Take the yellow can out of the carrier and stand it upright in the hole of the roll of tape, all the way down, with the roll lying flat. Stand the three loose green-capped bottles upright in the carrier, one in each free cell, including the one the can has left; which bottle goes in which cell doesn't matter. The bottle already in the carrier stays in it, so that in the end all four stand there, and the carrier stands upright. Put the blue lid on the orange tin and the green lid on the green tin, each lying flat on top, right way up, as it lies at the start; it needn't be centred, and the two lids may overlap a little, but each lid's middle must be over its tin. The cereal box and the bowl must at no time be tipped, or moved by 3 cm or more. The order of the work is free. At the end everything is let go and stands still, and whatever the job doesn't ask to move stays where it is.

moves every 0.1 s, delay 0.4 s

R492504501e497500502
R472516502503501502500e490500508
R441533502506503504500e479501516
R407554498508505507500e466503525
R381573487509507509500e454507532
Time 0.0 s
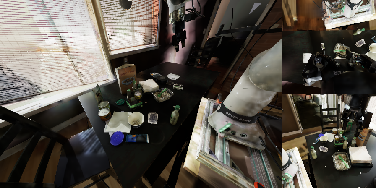C536 R572530418530595492430516430088e614447325

R409558488506506506500e462506526
R404565478505508508500e457510527
R396571467504512512500e452513526
R384580450503514515500e446518524
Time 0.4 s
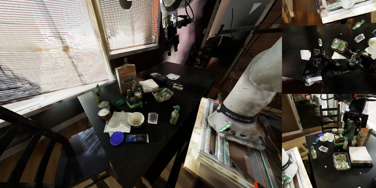C536 R546545417523597500428517433088e607448330

R416561459501511510500e458514517
R424561452500512509500e457517514
R432556452499513510500e461517511
R438550452498513511500e465517508
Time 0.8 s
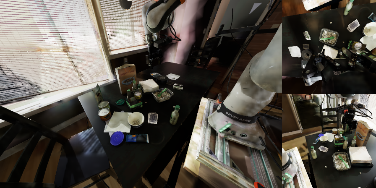C536 R518563409513599503421512440088e595450336

R454539461498510508500e473514506
R474523478499507505500e484508503
R489509493499505503500
R495500501500504502500
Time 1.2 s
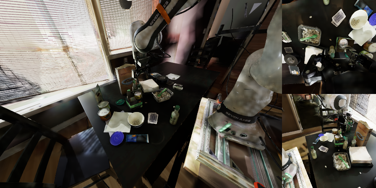C536 R494583390503600501414504448088e582455340

R497497502500503502500
R497497502500503502500
R498497502500503501500
R499497501
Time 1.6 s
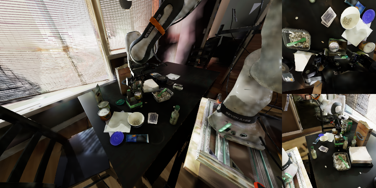C536 R490588386501600501413502451088e578458341

R499497501
R499498500
hold
hold
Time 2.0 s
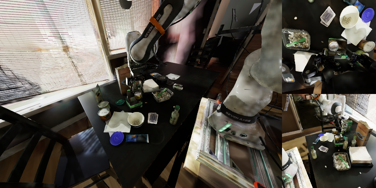C536 R489588387501600501412501453088e578458341

hold
hold
hold
hold
